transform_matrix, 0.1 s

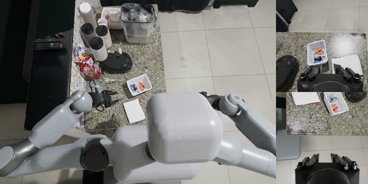R 287 -274 205, 34 30 -89, 94 -6 34, 34. L 306 163 262, 31 -53 -79, -95 -21 -23, 35. Camera -24 58 1352, 31 -1 -95, -5 -100 -1
right matrix: -0.051 0.938 0.342 0.287 0.953 -0.057 0.298 -0.274 0.299 0.341 -0.891 0.205; gripper: 0.034
left matrix: 0.048 -0.949 0.311 0.306 -0.823 -0.214 -0.527 0.163 0.567 -0.230 -0.791 0.262; gripper: 0.035

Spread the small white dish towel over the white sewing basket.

right matrix: -0.215 0.925 0.314 0.285 0.949 0.122 0.292 -0.256 0.231 0.361 -0.903 0.200
left matrix: -0.088 -0.967 0.238 0.312 -0.853 -0.050 -0.520 0.163 0.515 -0.249 -0.820 0.263; gripper: 0.034
